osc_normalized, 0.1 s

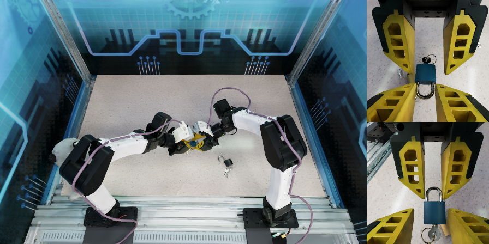R 283 -24 93, -24 80 -54, 96 26 -4, 36. L 278 12 94, 18 -74 -64, -96 -26 3, 20. Camera -166 19 938, 55 1 -83, 1 -100 -1

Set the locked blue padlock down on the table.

[0.002, -0.017, -0.005, -0.034, -0.005, 0.003, 0.23, 0.000, 0.000, 0.000, 0.000, 0.000, 0.000, 1.00]
